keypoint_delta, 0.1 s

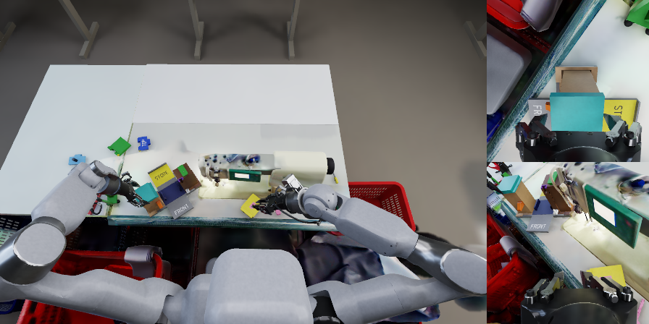R 28 963 285, -62 76 18, 61 33 72, 26. L -433 1023 347, 22 96 14, -56 1 83, 87. Camera 1171, -2 90 44, 100 2 0

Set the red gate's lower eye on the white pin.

R500500500497499496503502503 L490467494523498468478500534
